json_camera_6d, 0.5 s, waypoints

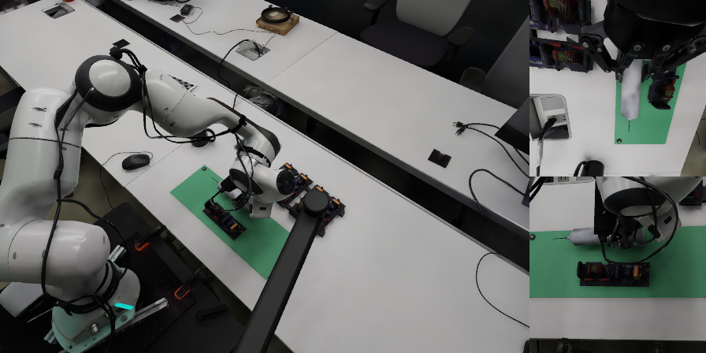R -94 76 1082, -45 17 88, -65 62 -45, 42. Camera 977, 0 -57 -82
{"arm": {"position": [-0.094, 0.076, 1.082], "rotation": [0.620, 0.767, 0.164, -0.646, 0.618, -0.448], "gripper": 0.042}}

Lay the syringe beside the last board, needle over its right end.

{"arm": {"position": [0.024, 0.203, 0.955], "rotation": [0.612, 0.774, 0.165, -0.660, 0.614, -0.433], "gripper": 0.002}}
